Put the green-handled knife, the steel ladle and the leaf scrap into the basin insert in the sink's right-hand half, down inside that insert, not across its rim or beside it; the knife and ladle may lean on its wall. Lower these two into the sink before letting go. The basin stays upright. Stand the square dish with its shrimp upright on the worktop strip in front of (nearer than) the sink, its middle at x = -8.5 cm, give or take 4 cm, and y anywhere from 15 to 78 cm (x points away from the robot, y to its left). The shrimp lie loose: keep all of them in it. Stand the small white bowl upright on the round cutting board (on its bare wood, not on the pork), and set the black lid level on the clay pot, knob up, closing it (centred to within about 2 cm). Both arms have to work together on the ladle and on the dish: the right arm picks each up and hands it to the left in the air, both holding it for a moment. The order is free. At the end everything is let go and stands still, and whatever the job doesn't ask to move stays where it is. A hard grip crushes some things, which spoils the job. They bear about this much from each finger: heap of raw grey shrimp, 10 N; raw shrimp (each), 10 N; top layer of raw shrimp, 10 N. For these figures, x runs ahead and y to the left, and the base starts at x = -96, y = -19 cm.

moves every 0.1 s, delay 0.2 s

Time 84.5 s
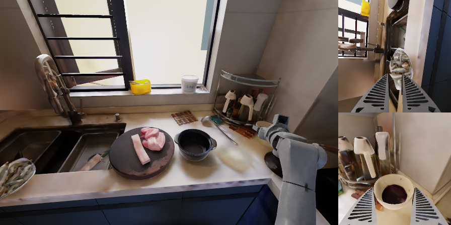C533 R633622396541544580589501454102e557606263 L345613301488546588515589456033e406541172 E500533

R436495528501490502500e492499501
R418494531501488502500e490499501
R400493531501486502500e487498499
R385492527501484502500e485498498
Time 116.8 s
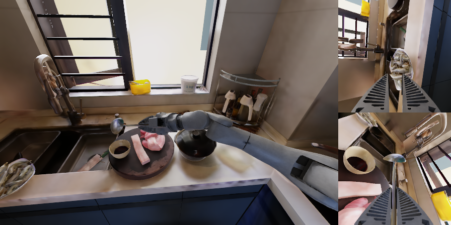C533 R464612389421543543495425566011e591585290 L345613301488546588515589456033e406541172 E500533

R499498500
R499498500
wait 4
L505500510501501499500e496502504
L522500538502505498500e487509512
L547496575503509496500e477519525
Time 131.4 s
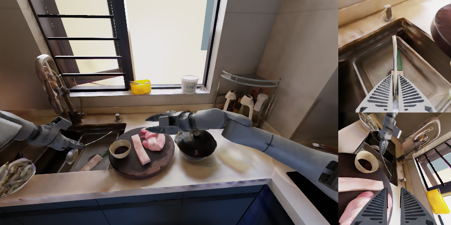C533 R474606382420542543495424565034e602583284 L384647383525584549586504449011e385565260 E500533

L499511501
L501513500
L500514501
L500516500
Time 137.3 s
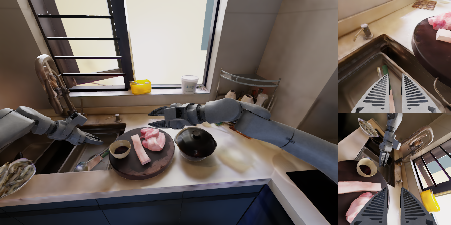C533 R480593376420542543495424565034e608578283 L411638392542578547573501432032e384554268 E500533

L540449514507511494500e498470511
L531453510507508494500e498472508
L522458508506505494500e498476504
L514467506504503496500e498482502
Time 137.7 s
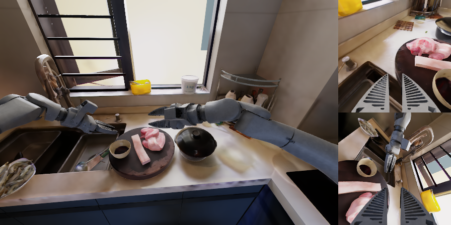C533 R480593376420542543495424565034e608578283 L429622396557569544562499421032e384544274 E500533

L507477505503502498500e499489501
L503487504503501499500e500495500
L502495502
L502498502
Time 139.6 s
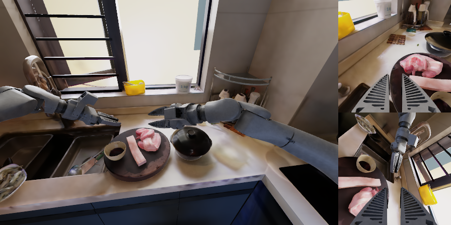C533 R481593377421542544496424565034e608578282 L435613398561565545559500419032e384538276 E500533

B498505480
B498505480
B497505481
B497505481
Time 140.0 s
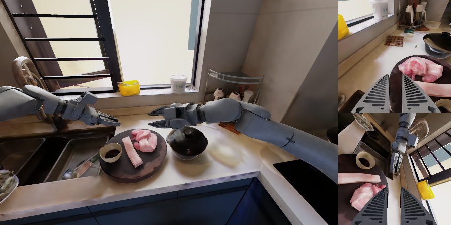C533 R481593377421542544496424565034e608578282 L435613398561565545559500419032e384538276 E500533

B497505480
B497505480
B497504480
B497504480
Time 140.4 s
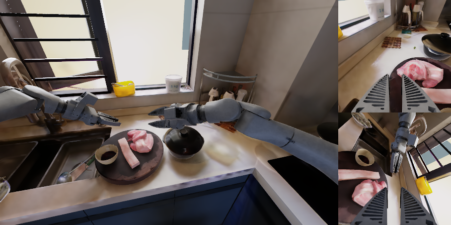C532 R480593377420542543495424565034e608578283 L434612398561565545559500419032e384538276 E500533

B497504480
B497505480
B497505481
B496505481
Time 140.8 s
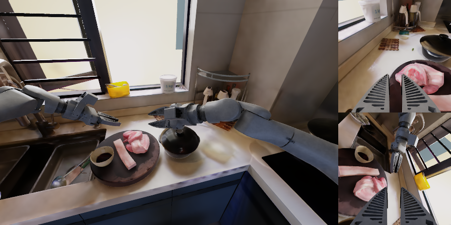C532 R480593377420542543495424565034e608578283 L434612398561565545559500419032e384538276 E500533

B496505481
B496505480
B497504480
B497504480
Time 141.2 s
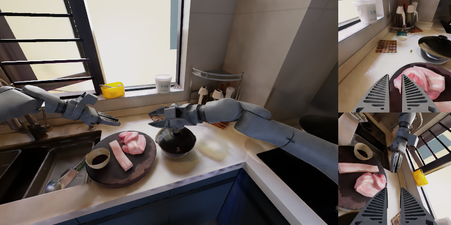C532 R480593377420542543495424565034e608578283 L434612398561565545559500419032e384538276 E500533

B497504480
B497505480
B497505480
B497505480
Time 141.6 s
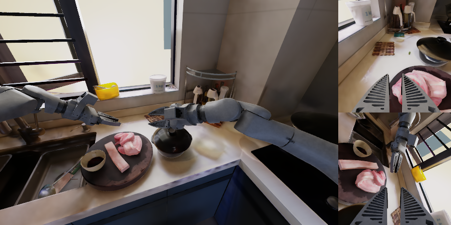C532 R480593377420542543495424565034e608578283 L434612398561565545559500419032e384538276 E500533

B497504480
B496504480
B496504481
B496504481
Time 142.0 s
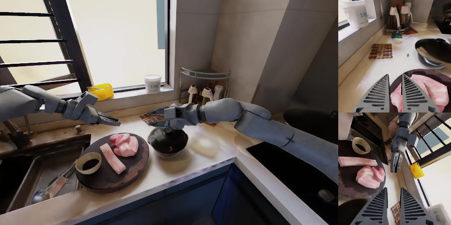C532 R480593377420542543495424565034e608578283 L434612398561565545559500419032e384538276 E500533

B497505481
B497505480
B497505480
B497504480
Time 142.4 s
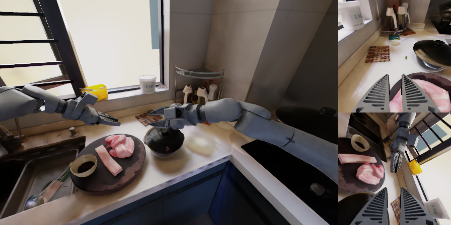C532 R480593377420542543495424565034e608578283 L434612398561565545559500419032e384538276 E500533

B497504480
B497504481
B497504480
B497504481
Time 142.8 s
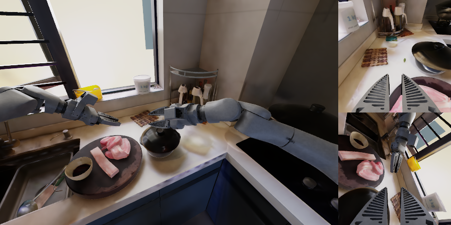C532 R481592379421542544496424565034e608576283 L435611400562565544558500419032e384537278 E500533

B497505480
B497505480
B497505480
B497504480
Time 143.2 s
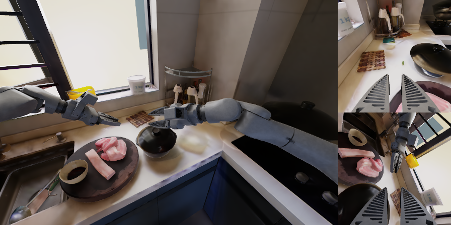C532 R481592379421542544496424565034e608576283 L435611400562565544558500419032e384537278 E500533

B497504480
B497504481
B497504481
B497504481
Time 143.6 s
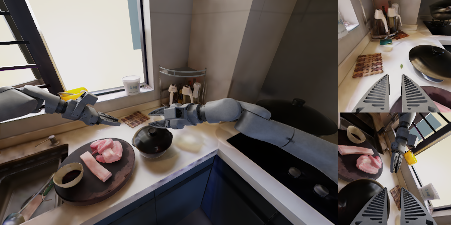C532 R481592379421542544496424565034e608576283 L435611400562565544558500419032e384537278 E500533

B497505480
B497505480
B497505480
B497505480
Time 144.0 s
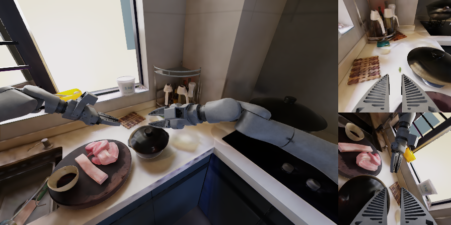C532 R481592379421542544496424565034e608576283 L435611400562565544558500419032e384537278 E500533

B497504480
B498504480
B498504480
B498505480
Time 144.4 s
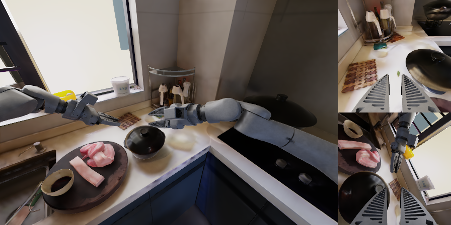C532 R481592379421542544496424565034e608576283 L435611400562565544558500419032e384537278 E500533

B498505480
B498505481
B498505481
B498505481
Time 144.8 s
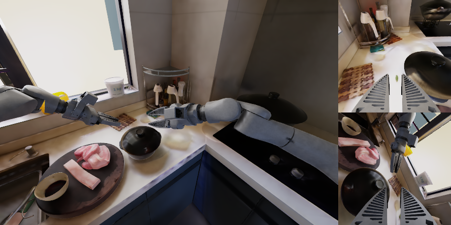C533 R480597375421542543495424565034e608582281 L434617396561565545559500419032e383542274 E500533

B498505480
B498505480
B499504486
B499504492
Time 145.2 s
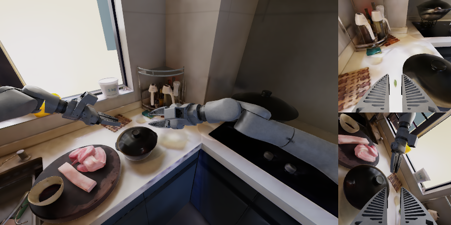C533 R480597375421542543495424565034e608582281 L434617396561565545559500419032e383542273 E500533

hold
hold
hold
hold
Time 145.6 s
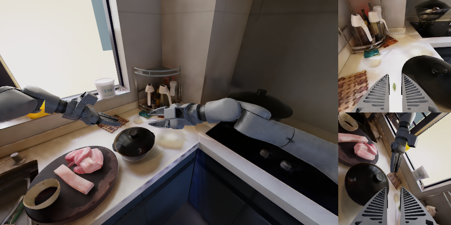C533 R479597375420542543495424565034e608582282 L432617396561565545560500420032e383542273 E500533

hold
L498506500500501500495
L496512501499503500495
L495515501499503501495
L496511503500503501500
L496512502
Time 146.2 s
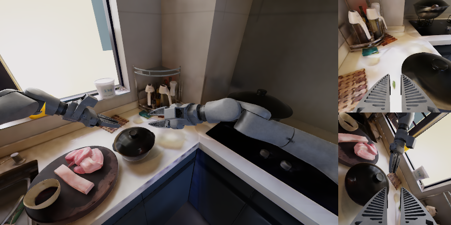C533 R479597375420542543495424565034e608582282 L432621396562566543558499418027e385544275 E500533

L496513503500503500500
L496514502500503500500
L497510503500503500500
L497510502
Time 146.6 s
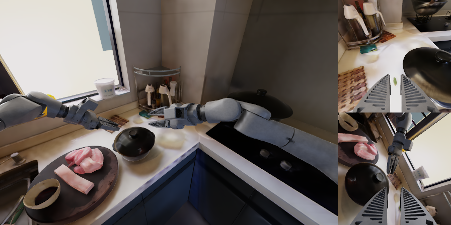C533 R479597375420542543495424565034e608582282 L430626396563566540554500416027e387546279 E500533

L497511503500502501500
L497514502500503501500
L499512503
L502512503500502501500
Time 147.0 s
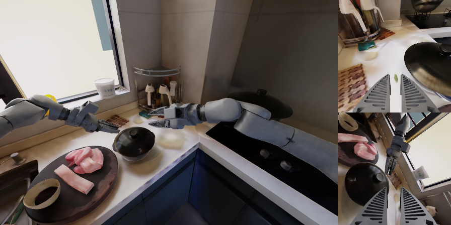C533 R479597375420542543495424565034e608582282 L429632396564567538551500414027e390549283 E500533

L503513502e509499514
L506511504e509498513
L505504509
L507506507
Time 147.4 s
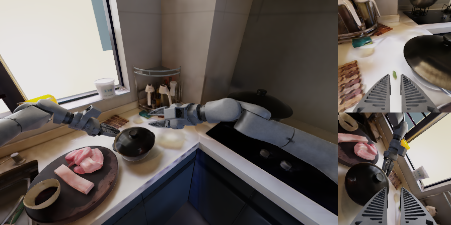C533 R479597375420542543495424565034e608582282 L430638397564568536549499413027e393550287 E500533

L507509504500501500500
L507511503
L509510503
L507509503
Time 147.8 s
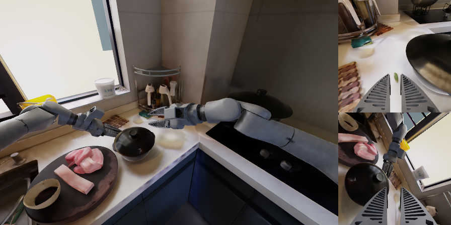C533 R479597375420542543495424565034e608582282 L433641399564568536549500413027e395551290 E500533

L505509502
L503508501
L503507501
L502506501
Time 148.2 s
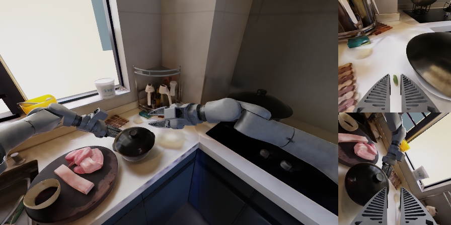C533 R479597375420542543495424565034e608582282 L436644400565567536549500413027e397552292 E500533

L502506501
L500505501
L499504500
L498503500
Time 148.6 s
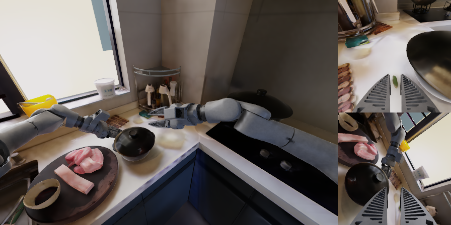C533 R479597375420542543495424565034e608582282 L438646400565567536549500413027e398553293 E500533

L498504500e502496504
L499504499e502495504
L500500500 B500500500
L500500500
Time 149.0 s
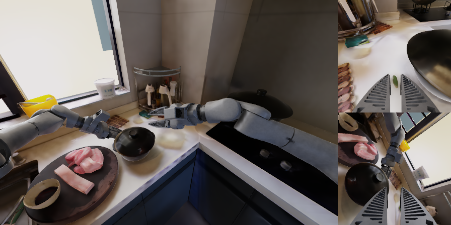C533 R479597375420542543495424565034e608582282 L438646400565567536548500413027e398553293 E500533

L500503498
L499502498
L498501500
hold
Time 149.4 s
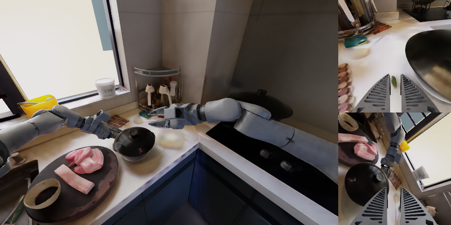C533 R479597375420542543495424565034e608582282 L438646400564568536548500412027e398553293 E500533

hold
L497501501
L497502501
L498501501
L498501502500500499500
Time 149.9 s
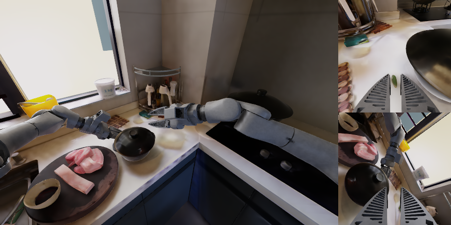C533 R479597375420542543495424565034e608582282 L438647400564568536549500413027e398554293 E500533

L499501502
L499502501
L499503500
L499503500
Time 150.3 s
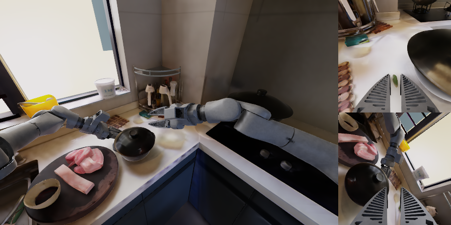C533 R479597375420542543495424565034e608582282 L438647400565567536549499413026e399554294 E500533

L499503500
L499503500
L499503500500500501495
L499503500500500501495
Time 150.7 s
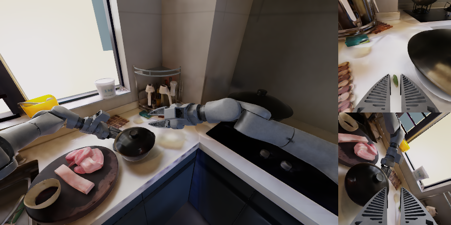C533 R479597375420542543495424565034e608582282 L438647401565567536549499413026e399554294 E500533

L499502499499500501495
L500502498499500500495
L500502498499500500495
L500502498500500500495
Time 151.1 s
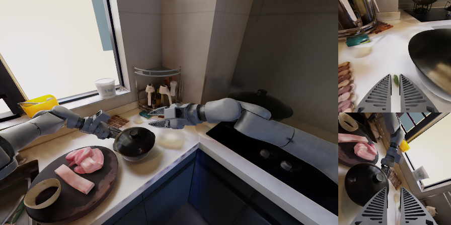C533 R479597375420542543495424565034e608582282 L437647401565567536549500413019e399554294 E500533

L500502498500500500495
L500502499499500500495
L500502499499500500495
L500502499500500500495
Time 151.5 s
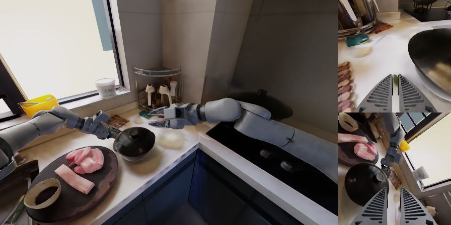C533 R479597375420542543495424565034e608582282 L437647401565567536549500413013e399554294 E500533

L500502498500500500495
L501502498499500500495
L501502498499500500495e501497502
L501502498499500500495
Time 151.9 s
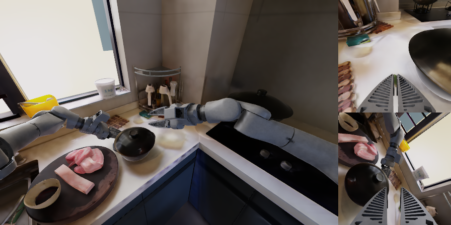C533 R479597375420542543495424565034e608582282 L437647401565567537550500413007e399554294 E500533

L500501499500501501495
L500501499500501501509
hold
L499499499
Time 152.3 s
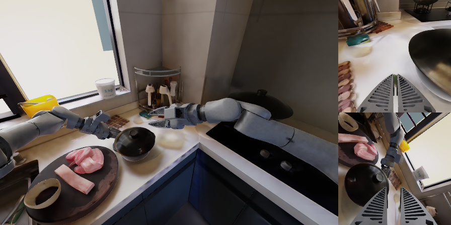C533 R479597375420542543495424565034e608582282 L437647401564567537550499413007e399553294 E500533

L498496498
L497493498
L496491500
L494488501
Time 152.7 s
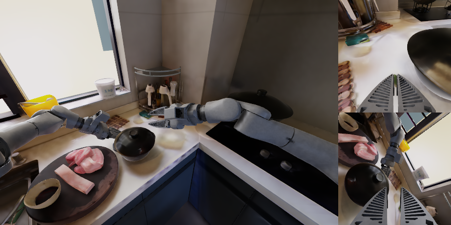C533 R479597375420542543495424565034e608582282 L437646400564568536549499413007e398552294 E500533

L492485501
L491483501
L492482501
L492482501
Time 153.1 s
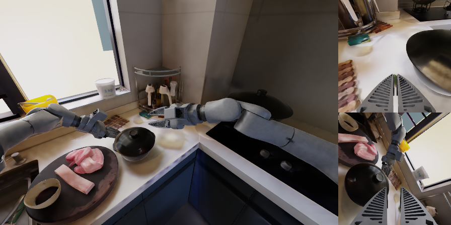C533 R479597375420542543495424565034e608582282 L433643399564568535549499413007e396550292 E500533

L491483501
L491483501501499499500
L494485501
L494484501501497498500
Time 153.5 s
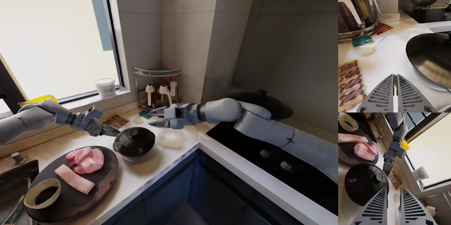C533 R479597375420542543495424565034e608582282 L430638398564568535549499413007e394548290 E500533

L494483501501495498500e488487488
L492484501501494499500e487486485
L490479503502494499500
L491480502502495498500
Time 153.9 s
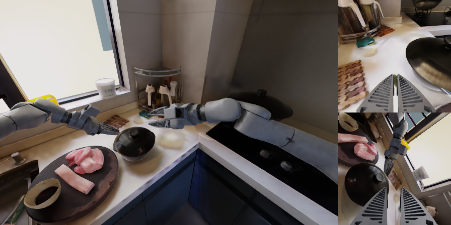C533 R479597375420542543495424565034e608582282 L428634397563567539554499416007e390545286 E500533

L492485499501495499500
L492485500501494499500
L494486500501495499500
L496492501
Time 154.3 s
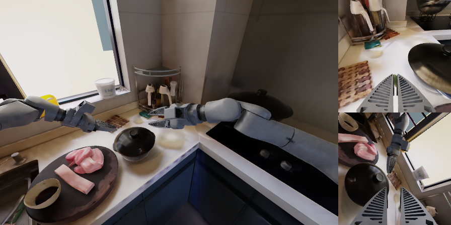C533 R479597375420542543495424565034e608582282 L425628397561566544559499420007e387542280 E500533

L499496502
L500497502
L500496502
L501496503
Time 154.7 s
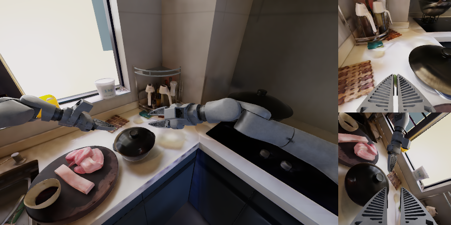C533 R479597375420542543495424565034e608582282 L423627396560566546561499421007e385540278 E500533

L501496503
L501497502
L501498502
hold
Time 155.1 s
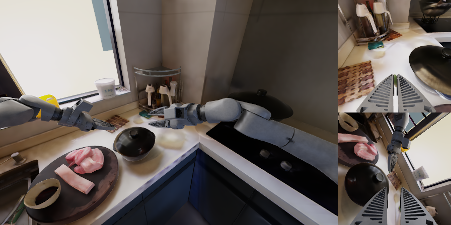C533 R479597375420542543495424565034e608582282 L423626397560565546561499421007e385540277 E500533

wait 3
Le500501500
L502500502500499499500e500502500
L504502502500498498500e500504499
L507500504500497497500e499506497
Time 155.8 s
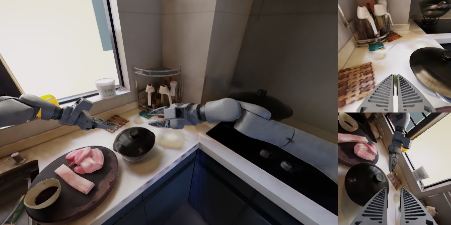C533 R479597375420542543495424565034e608582282 L424625398560565547562499421007e385541277 E500533

L510500504500496496500e499509496
L511503503499496495500e499511495
L511505501498495495500e499513494
L510504502498493494500e498514491
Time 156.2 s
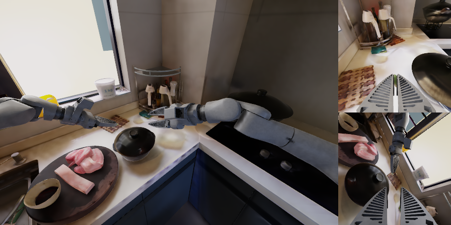C533 R479597375420542543495424565034e608582282 L426623401561561551566497425007e384543275 E500533

L509505499498493494500e498515489
L507507497497492494500e497516487
L504508496496492493500e497516486
L500510493496491494500e497517484
